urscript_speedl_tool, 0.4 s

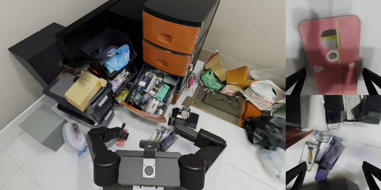R 267 1151 495, 9 95 29, 96 0 -29, 94. L -218 1433 491, 1 100 4, 96 0 -29, 95. Camera 1449, -1 82 57, 100 1 0

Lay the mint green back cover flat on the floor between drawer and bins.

speedl(in_tool([0.000, 0.000, 0.000, 0.00, 0.00, 0.00]), a=5) # right
rq_move(15) # right
speedl(in_tool([0.002, 0.004, -0.137, -0.01, 0.00, 0.01]), a=5) # left
rq_move(10) # left
